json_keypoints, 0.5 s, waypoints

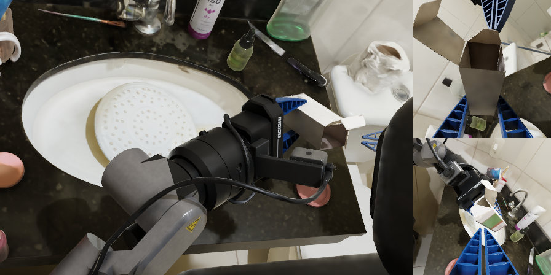R 290 -225 191, 32 89 -32, 90 -18 39, 4. L 353 -146 148, 48 -87 -12, -58 -21 -79, 39. Camera 27 209 721, 43 -31 -85, -14 -95 27
{"right": {"points": [252.0, -331.9, 229.2, 279.3, -222.7, 185.9, 301.0, -227.0, 195.2]}, "left": {"points": [295.1, -42.0, 163.1, 336.0, -152.2, 124.8, 370.4, -139.7, 171.5]}}

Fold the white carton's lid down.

{"right": {"points": [271.6, -326.5, 233.5, 290.1, -221.6, 177.2, 309.4, -224.3, 182.1]}, "left": {"points": [295.1, -42.0, 163.0, 337.3, -151.8, 126.7, 369.0, -140.2, 169.7]}}
